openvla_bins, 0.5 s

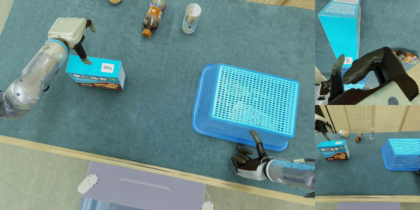R 287 117 741, 20 -77 60, -12 59 80, 95, tips -38 77 131, -45 157 135, -43 83 84, -52 90 63, -65 85 49. L -206 -180 696, 45 20 87, 2 -98 21, 98, tips 14 70 139, 29 156 149, 27 82 90, 50 87 92, 55 81 62. Camera 805, 3 -22 -97

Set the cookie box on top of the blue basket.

121 155 96 84 118 128 255 128 128 128 128 128 128 128 128 128 128 128 128 128 128 128 130 150 123 127 128 137 231 128 128 128 128 128 128 128 128 128 128 128 128 128 128 128
